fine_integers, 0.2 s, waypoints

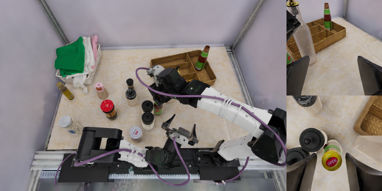R 263 -27 190, 52 45 -72, 65 -76 0, 51. L 121 -124 216, 86 -48 17, -49 -87 -1, 88. Camera -110 22 860, 49 3 -87, 0 -100 -4
26345,-2748,19013,-25302,-9418,-10158,5091,12127,-12431,21600,17529,-4727,20831,8772

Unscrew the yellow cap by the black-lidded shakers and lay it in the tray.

26250,-2910,18533,-25288,-9521,-10077,4669,12127,-12431,21600,17537,-4749,20834,8830
